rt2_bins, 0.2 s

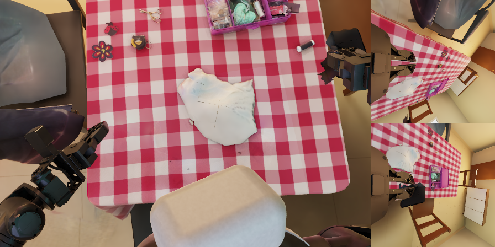R 411 -362 374, 63 -6 -78, 0 -100 8, 9. L 382 233 142, 69 -39 -61, 0 -84 54, 5. Camera 143 28 1093, 21 -3 -98, -15 -99 0

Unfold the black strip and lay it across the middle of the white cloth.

0 128 128 128 128 128 128 255 128 128 128 128 128 128 239
